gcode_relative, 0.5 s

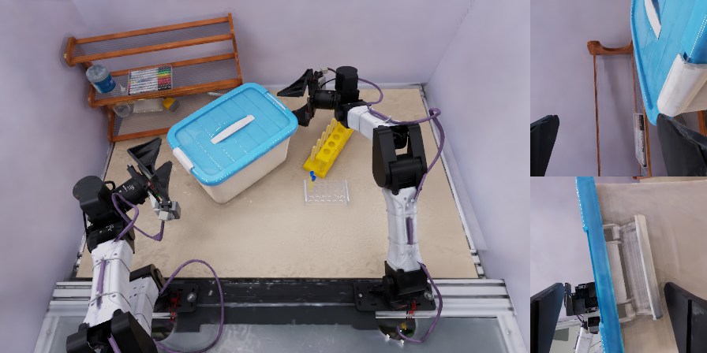R 523 -36 170, 28 95 -17, -10 -15 -98, 88. L 289 265 255, 70 -71 -4, -5 1 -100, 88. Camera -143 6 898, 50 2 -87, 0 -100 -2

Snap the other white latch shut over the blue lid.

T1 G91 G1 X4.5 Y-11.9 Z25.4 A4.1 B-1.1 C0.2 S88.4
T2 G91 G1 X-13.4 Y17.0 Z25.0 A1.3 B-2.9 C3.9 S87.6
